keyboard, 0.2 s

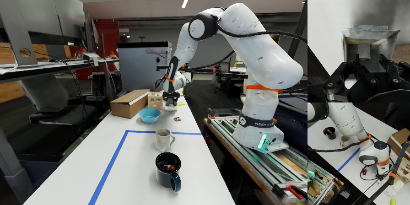R 145 411 1041, 5 93 35, -98 -2 20, 55. Camera 496, 0 36 93, 100 1 0

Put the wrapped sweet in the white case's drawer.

> d1 r22 s18 q2 z6
